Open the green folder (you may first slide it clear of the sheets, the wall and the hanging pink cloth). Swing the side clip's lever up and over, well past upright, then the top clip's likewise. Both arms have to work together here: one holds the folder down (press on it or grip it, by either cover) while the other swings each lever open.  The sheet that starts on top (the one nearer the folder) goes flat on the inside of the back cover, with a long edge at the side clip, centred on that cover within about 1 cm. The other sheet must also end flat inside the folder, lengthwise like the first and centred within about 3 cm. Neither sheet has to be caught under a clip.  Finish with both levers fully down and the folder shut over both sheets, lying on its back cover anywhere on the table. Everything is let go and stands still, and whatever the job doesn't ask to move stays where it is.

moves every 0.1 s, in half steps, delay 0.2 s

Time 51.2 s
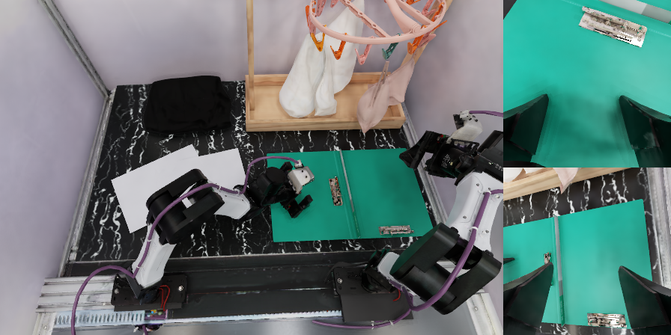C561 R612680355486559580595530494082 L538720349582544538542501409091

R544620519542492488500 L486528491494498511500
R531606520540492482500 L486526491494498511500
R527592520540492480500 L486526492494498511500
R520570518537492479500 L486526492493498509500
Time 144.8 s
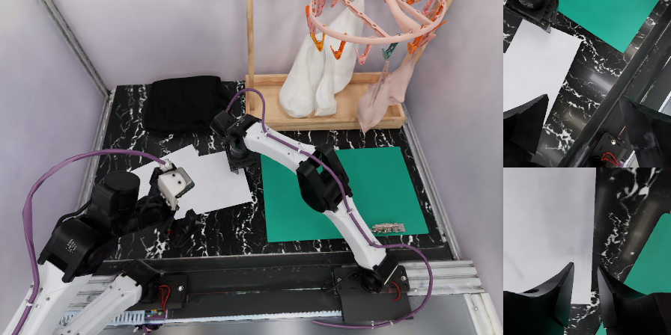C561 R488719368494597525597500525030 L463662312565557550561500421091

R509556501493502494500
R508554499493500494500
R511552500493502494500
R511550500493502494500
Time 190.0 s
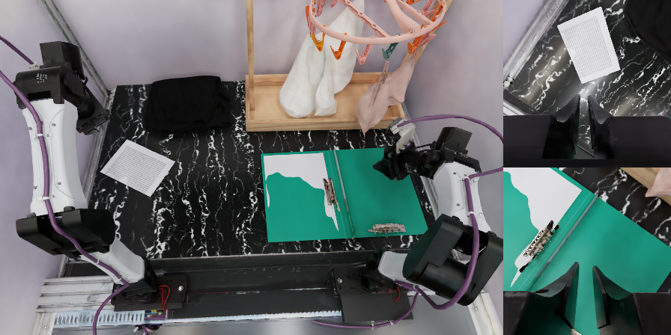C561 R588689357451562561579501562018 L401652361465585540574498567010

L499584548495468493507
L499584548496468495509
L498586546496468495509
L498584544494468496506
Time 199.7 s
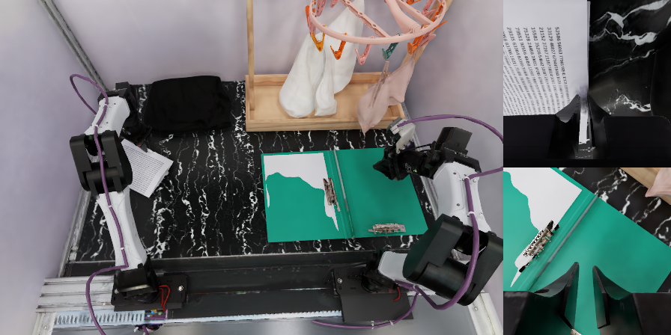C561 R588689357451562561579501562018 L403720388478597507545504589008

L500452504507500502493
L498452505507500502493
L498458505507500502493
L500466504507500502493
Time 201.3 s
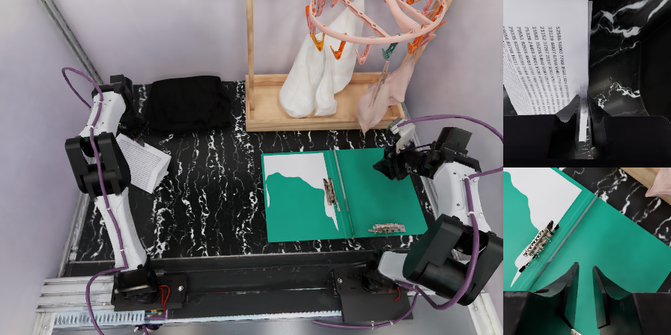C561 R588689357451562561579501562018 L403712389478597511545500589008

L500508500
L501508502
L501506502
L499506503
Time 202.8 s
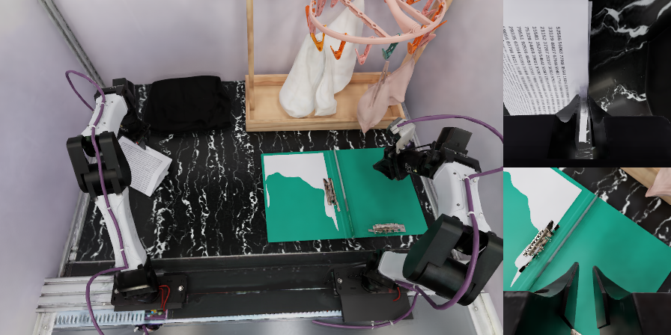C561 R588689357451562561579501562018 L404717387479597508547503588008

L597450484515544501493
L568448493517534500493
L567456489514534499493
L570466481512536498493
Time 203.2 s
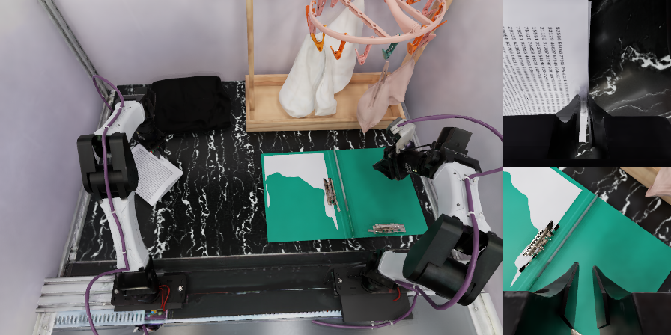C561 R588689357451562561579501562018 L417719381480598508562506578008

L562472478507530497493
L578470474509536496493
L583466476511538496493
L568468476511534496493
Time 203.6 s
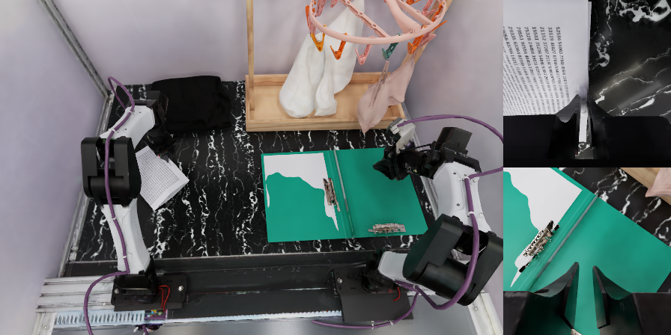C561 R588689357451562561579501562018 L426718377482598512573505568008

L575466471509536496493
L578468470511536496493
L571470468509534496493
L579470461509536496493
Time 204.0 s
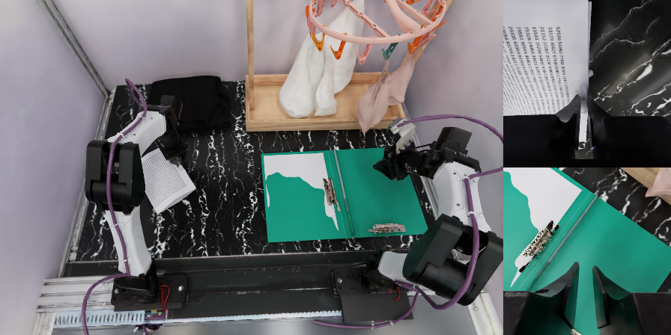C561 R588689357451562561579501562018 L435717372485598515583504555008

L582470462509538496493
L574474463509534496493
L578474459509536495493
L580474458509536495493
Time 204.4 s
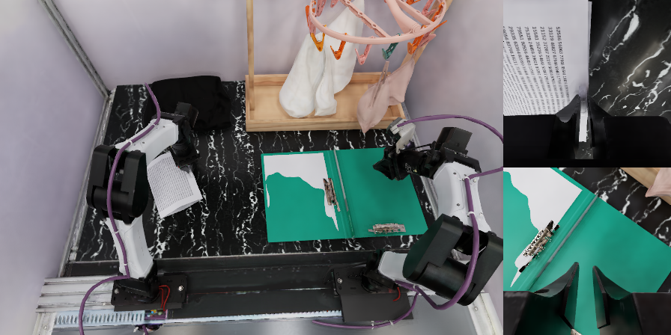C561 R588689357451562561579501562018 L446717366488598517591504541008

L566476466507530495493
L569474467507530495493
L569476469506528493493
L572478464506526493493
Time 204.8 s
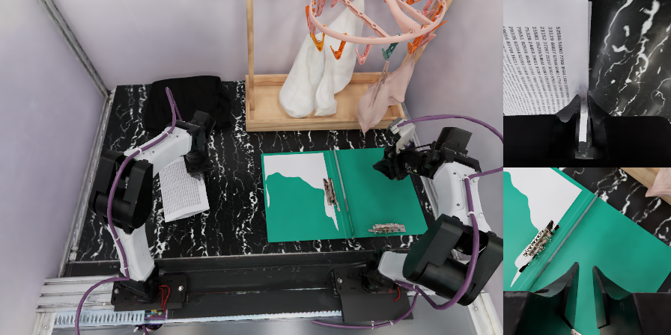C561 R588689357451562561579501562018 L456717360491598519597504525008

L572476464506524493493
L554476474506518493493
L546474480506514493493
L538476483506512493493
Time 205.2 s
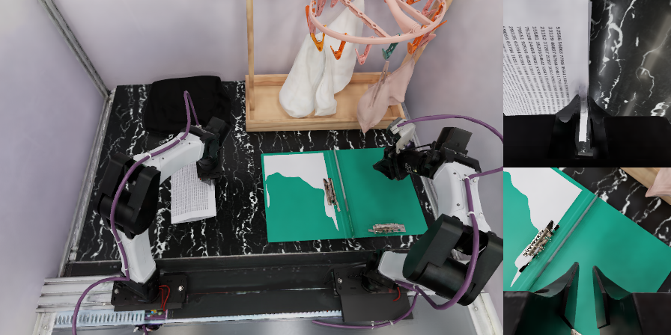C561 R588689357451562561579501562018 L465717355494598520599504513008

L538476483506512493493
L538476481506512493493
L529476487506508493493
L526476490506504493493
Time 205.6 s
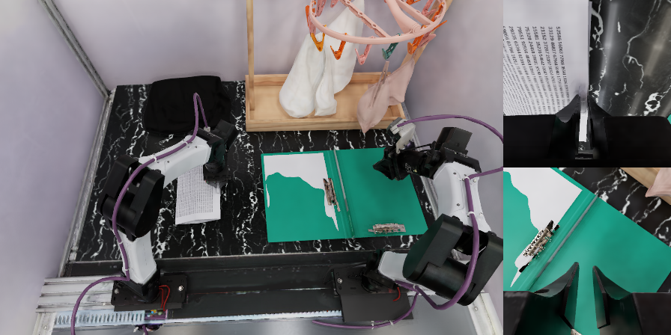C561 R588689357451562561579501562018 L470716353495598521600504507008

L527474492506502493493
L529472493506502493493
L531472492506502493493
L530472495506500493493
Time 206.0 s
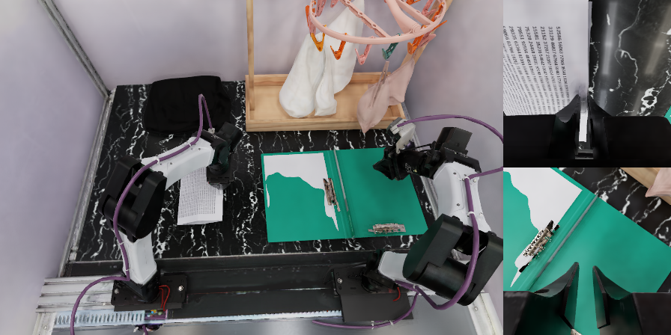C561 R588689357451562561579501562018 L472716351496598521600503505008

L525472499507500495493
L520472501505498496493
L516472502505498496493
L514472503505498496493
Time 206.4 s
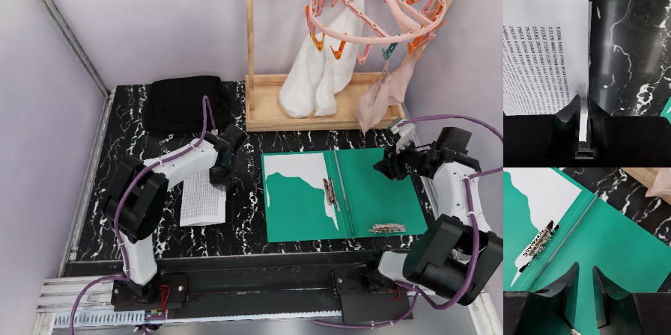C561 R588689357451562561579501562018 L474716350496598521600503504008

L511476500
L510476498
L508478499
L506480500
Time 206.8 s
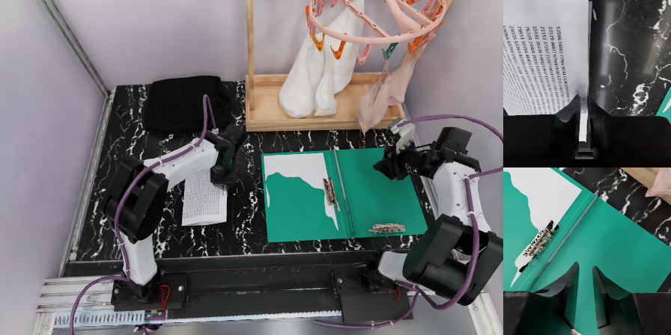C561 R588689357451562561579501562018 L475715351497598522600502504008

L504484499
L501488502
L501494502
hold
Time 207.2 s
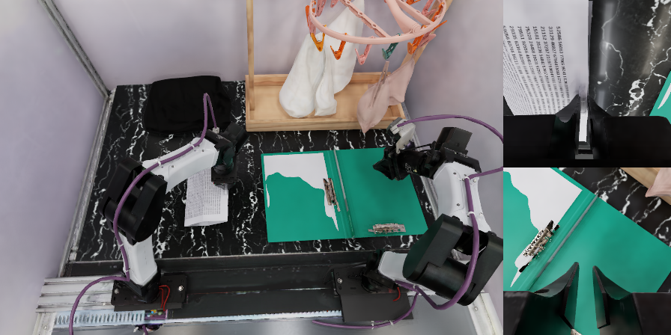C561 R588689357451562561579501562018 L476713351497597523600502505008

hold
hold
L487490501500502496493
L476478499501502491493
L461470498501502485493
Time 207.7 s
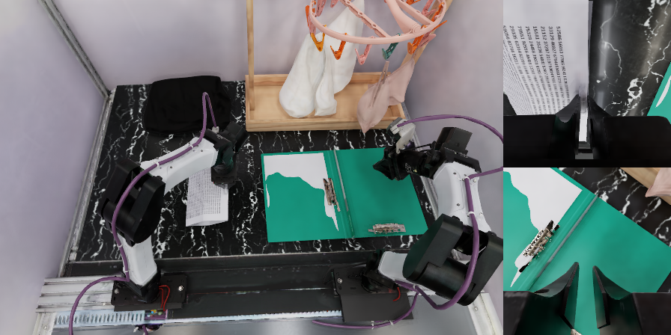C561 R588689357451562561579501562018 L476713351498597523600501505008

L444470494500502478493
L432486490496502474493
L436500491495504472493
L461508494497506475493
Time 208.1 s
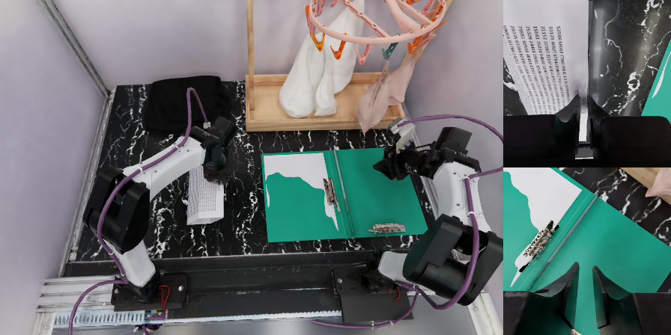C561 R588689357451562561579501562018 L471706351504596526600494506008

L473514496499510475493
L480516497499510477493
L478516498500510478493
L479514502502508482493
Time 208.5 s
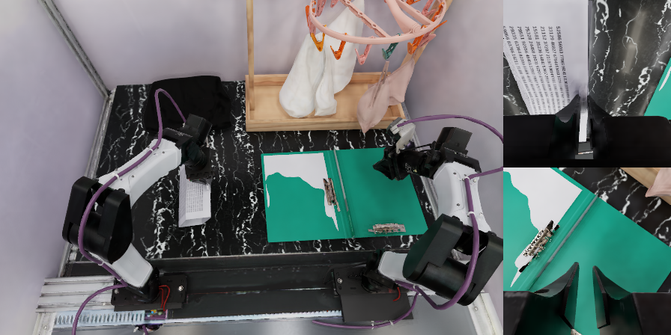C561 R588689357451562561579501562018 L463705350513596525598484508008

L484514502502508484493
L489516500502508484493
L489518498501506485493
L485518499501506487493
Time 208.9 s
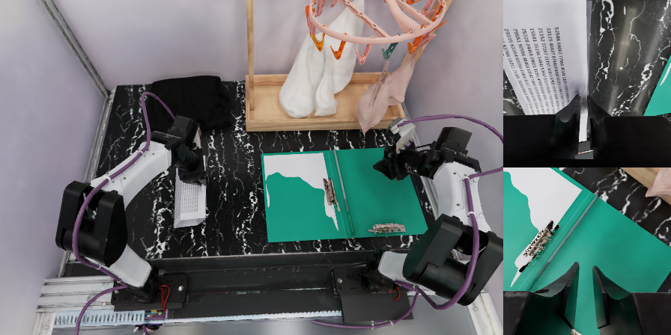C561 R588689357451562561579501562018 L459706350520595525597478507008

L485516499501506487493
L489516500502506489493
L496514500503506490493
L500512500502506493493
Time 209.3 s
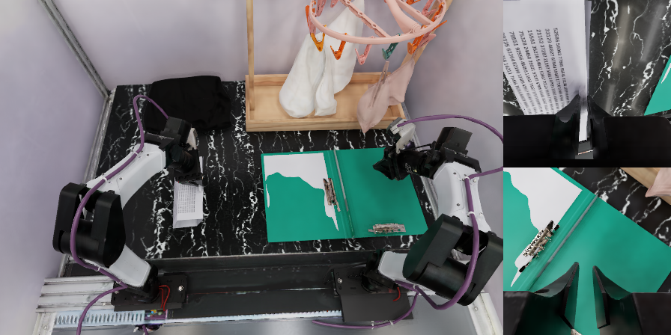C561 R588689357451562561579501562018 L457706350524594525596474507008

L502512499502506493493
L502512499502504493493
L502512499502504493493
L500510500500504496493
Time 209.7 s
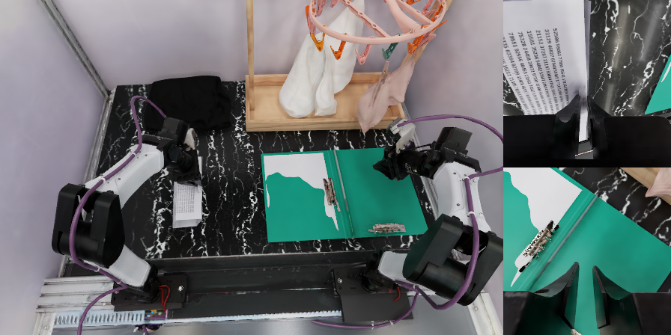C561 R588689357451562561579501562018 L457707350525594525596472506008

L498506501
L498504501
L498504501
L499504498
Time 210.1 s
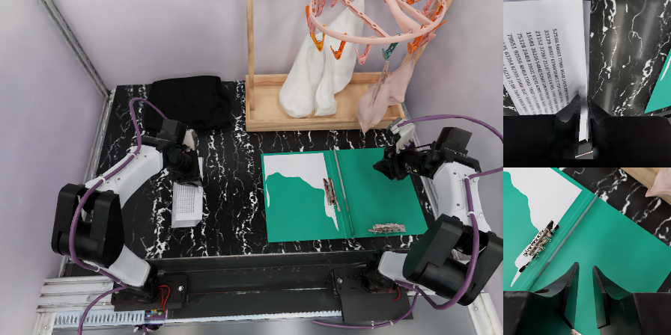C561 R588689357451562561579501562018 L457707350528593525595470505008

L497504499
L497504499
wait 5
L478480498500498489493
L455458496499498477493
L433442494501500465493
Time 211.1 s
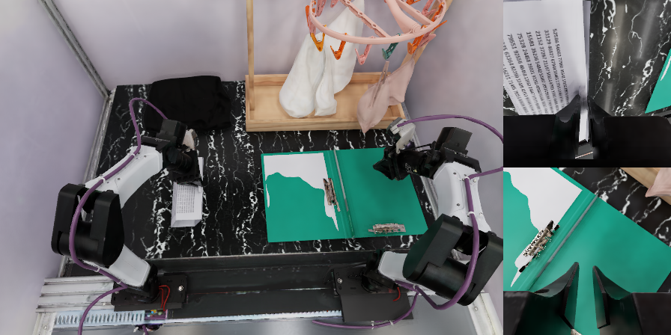C561 R588689357451562561579501562018 L457708350529592525595469504008

L427430488501504459493
L435434482502510456493
L450440483504514455493
L470450488504514462493
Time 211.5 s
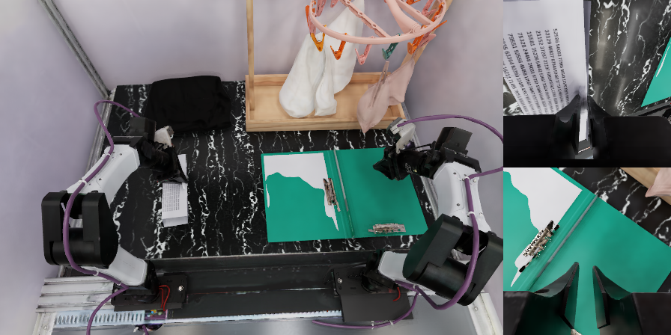C561 R588689357451562561579501562018 L443703351538588527590458511008

L480464488504514466493
L486478491501514470493
L488484492500512472493
L487484494499510477493
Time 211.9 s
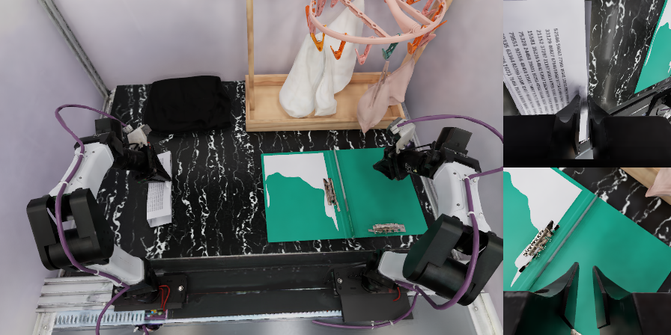C561 R588689357451562561579501562018 L434699349550581529583445508008

L497486497502508482493
L506490498501508485493
L511494500501506487493
L511500500499504487493
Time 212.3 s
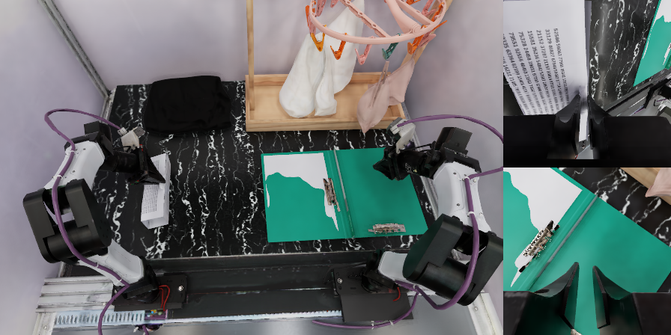C561 R588689357451562561579501562018 L430699349556578528580440506008

L511504500498502490493
L513506499498502490493
L513504499498502490493
L513502499498502490493
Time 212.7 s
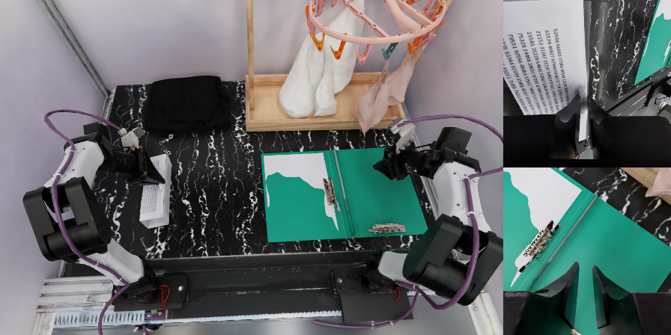C561 R588689357451562561579501562018 L430700349558577528579439505008

L513500499498502490493
L513498499498502490493
L514498499498502490493
L513498499499502492493
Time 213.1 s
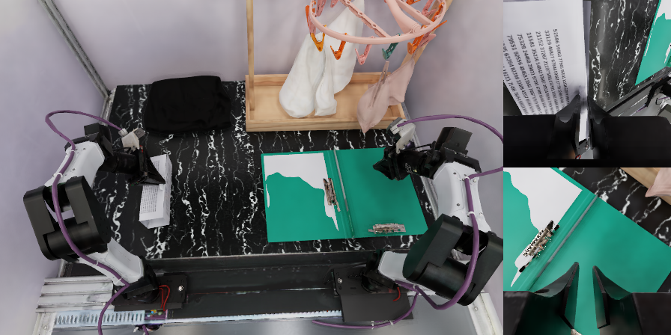C561 R588689357451562561579501562018 L430701349558577527579439504008

L510496498500500494493
L506496500
L504498499
hold
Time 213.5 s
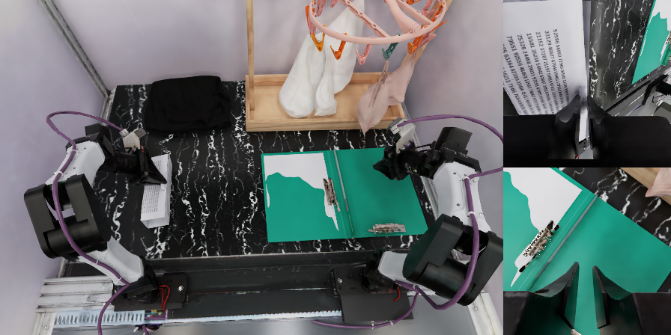C561 R588689357451562561579501562018 L431701349560575527577436504008

hold
hold
L510488498499500487493
L519476499500500472493
L530466501500500457493
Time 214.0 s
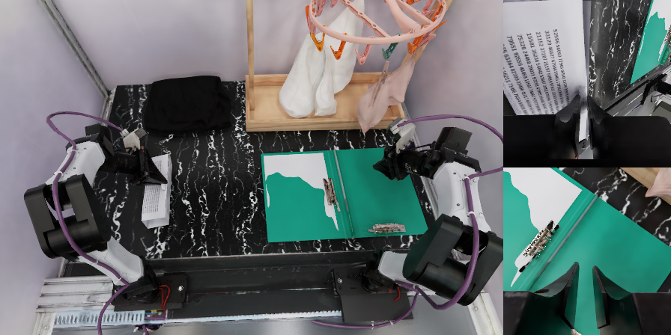C561 R588689357451562561579501562018 L431701349561574527576435504008

L537460501501500448493
L539454502502500444493
L544450502503502443493
L544454502505502440493
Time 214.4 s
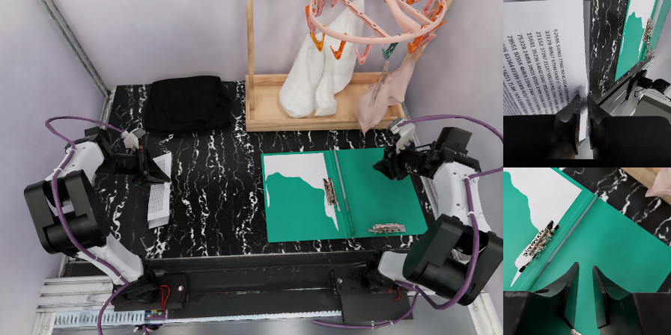C561 R588689357451562561579501562018 L435698349573562528564423505008

L542460503505502442493
L532468500504500455493
L529478497502500456493
L525484499504500460493
